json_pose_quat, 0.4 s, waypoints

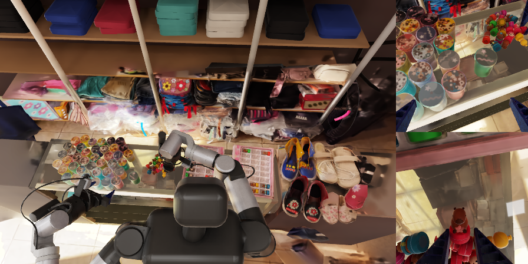R 397 147 20, 2 9 -100, -97 25 1, 28. L 238 418 168, 74 -31 -59, -38 -92 1, 103. Camera -134 -30 1221, 54 2 -84, 1 -100 -1
{"right": {"position": [0.397, 0.147, 0.020], "rotation": [0.033, -0.612, 0.790, 0.031], "gripper": 0.028}, "left": {"position": [0.238, 0.418, 0.168], "rotation": [0.093, 0.876, -0.171, 0.441], "gripper": 0.103}}

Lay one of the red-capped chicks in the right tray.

{"right": {"position": [0.398, 0.147, 0.017], "rotation": [0.033, -0.613, 0.789, 0.030], "gripper": 0.013}}
